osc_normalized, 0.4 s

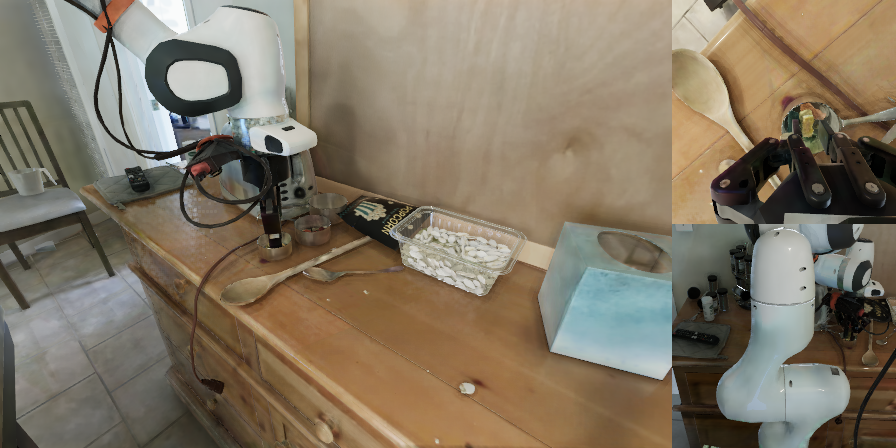R 529 -136 33, -1 -1 -100, 53 85 -1, 25. Camera 282 -590 339, 57 66 -48, 75 -66 -1

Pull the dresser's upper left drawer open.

[-0.193, 0.270, 0.289, -0.113, 0.001, 0.094, 0.28]
